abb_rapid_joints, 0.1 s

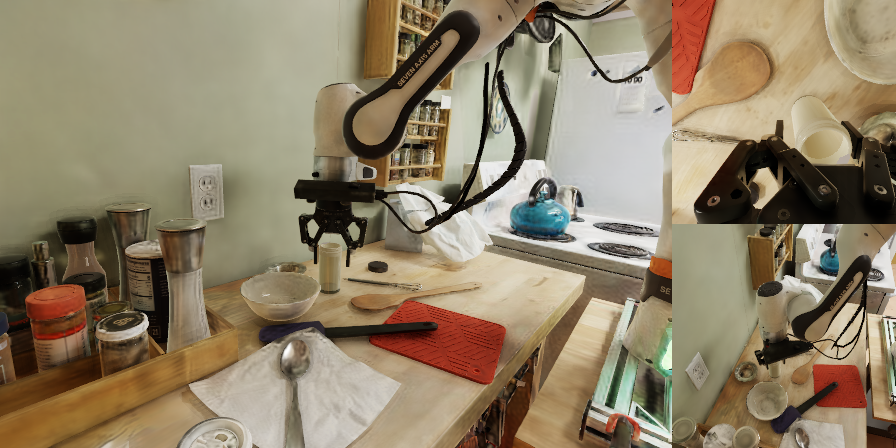R joints 16 22 8 -118 -5 140 82, 538 248 66, -1 0 -100, 82 57 -1, 64. Camera 54 763 317, 66 -71 -23, -73 -69 4
MoveAbsJ [16.4,21.7,8.5,-117.7,-5.2,140.0,82.4], vmax, fine, tool0;
g_MoveTo 64.0;

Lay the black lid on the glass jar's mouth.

MoveAbsJ [16.4,20.5,8.6,-117.7,-4.9,138.8,82.2], vmax, fine, tool0;
g_MoveTo 74.5;
